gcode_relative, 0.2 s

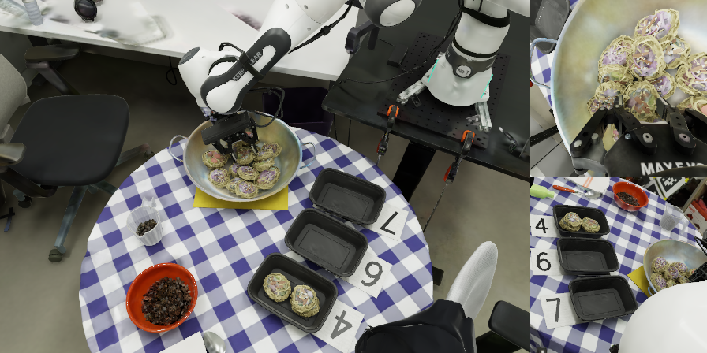R 396 -469 46, -2 42 -91, 60 -72 -34, 56. Camera 1042 -60 958, -53 -28 -80, -47 88 0

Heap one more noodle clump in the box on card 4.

G91 G1 X0.5 Y-7.7 Z28.4 A-1.7 B-0.8 C3.8 S17.7
